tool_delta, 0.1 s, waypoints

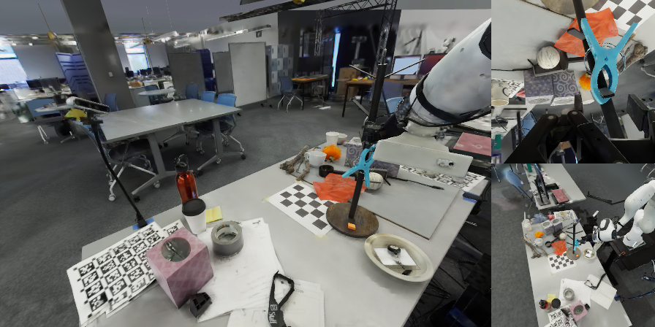R 342 223 487, 15 67 72, -92 -17 35, 53. Camera 542, -3 45 89, 100 7 0

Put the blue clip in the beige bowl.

R502513547500503501501
